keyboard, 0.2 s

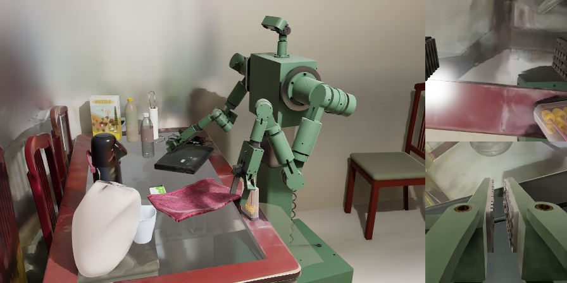R -230 814 2112, -72 65 24, 45 17 88, 8. L 90 725 1366, -26 96 -9, -32 0 95, 85. Camera 878, 0 34 94, 100 0 0

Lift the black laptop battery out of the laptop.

R> d2 f2 s1 i6 q4 j3 z2
